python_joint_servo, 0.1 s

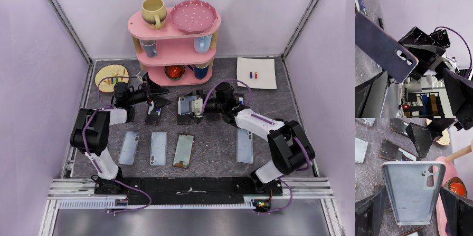R joints 28 89 49 14 -48 -57, 316 -7 172, 17 95 -28, 81 3 58, 80. L joints -9 103 45 59 65 -88, 342 78 211, 27 -96 2, -4 1 100, 85. Camera -166 -2 989, 46 4 -89, 0 -100 -4
right.servo_j([0.491, 1.545, 0.849, 0.250, -0.831, -1.003])
right.gripper.move(0.080)
left.servo_j([-0.164, 1.796, 0.786, 1.025, 1.128, -1.541])
left.gripper.move(0.085)

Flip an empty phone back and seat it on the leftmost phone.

right.servo_j([0.465, 1.564, 0.763, 0.497, -0.986, -1.169])
right.gripper.move(0.067)
left.servo_j([-0.184, 1.826, 0.782, 1.038, 1.127, -1.555])
